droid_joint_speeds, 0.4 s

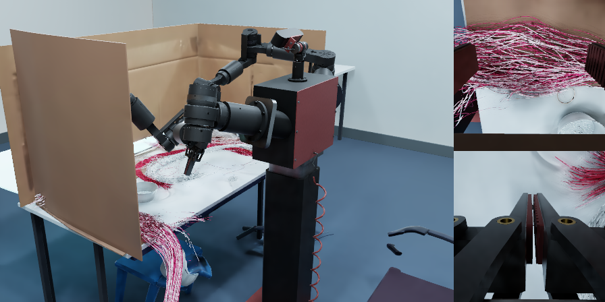R joints 10 81 -3 -75 87 59 20, 387 79 95, 20 28 -94, 95 -27 13, 2. L joints 6 106 -140 -105 86 142 -33, 372 477 193, -1 3 -100, 100 2 -1, 86. Camera -817 1438 848, 56 -76 -34, -81 -59 0

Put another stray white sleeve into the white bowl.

[-0.13, 0.30, 0.12, 0.65, -0.14, -0.23, -0.30, 1.00, 0.00, 0.00, 0.00, 0.00, 0.00, 0.00, 0.00, 0.00]
